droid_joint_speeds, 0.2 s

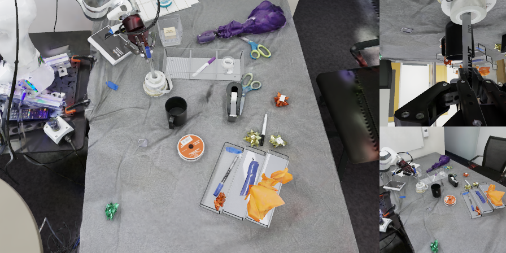R joints 110 68 -72 -152 15 157 93, 456 -16 172, 35 -79 -50, 92 39 3, 13. Camera 561 -820 1161, 3 46 -89, 100 -6 0

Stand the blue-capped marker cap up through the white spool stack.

[0.01, -0.01, -0.01, -0.01, -0.01, 0.00, 0.00, 0.96]
